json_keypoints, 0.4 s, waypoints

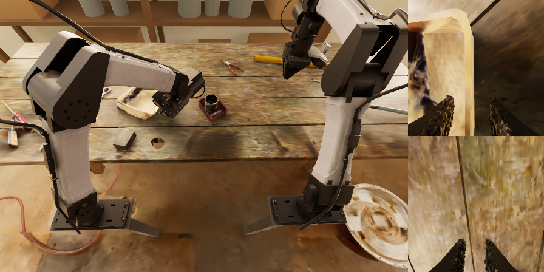R 440 -321 138, 0 0 -100, -100 10 0, 18. L 382 149 44, 51 48 -71, -39 -61 -69, 32. Camera -89 0 555, 54 -2 -84, -2 -100 1
{"right": {"points": [439.8, -320.8, 258.0, 458.7, -323.0, 138.0, 420.6, -319.2, 138.0]}, "left": {"points": [321.5, 90.8, 130.0, 372.0, 132.9, 26.4, 392.4, 164.3, 62.1]}}

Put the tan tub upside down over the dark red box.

{"right": {"points": [439.8, -320.7, 258.3, 458.6, -322.9, 138.2, 420.5, -319.1, 138.3]}, "left": {"points": [323.4, 90.5, 129.1, 374.2, 131.1, 24.8, 394.7, 163.5, 60.6]}}
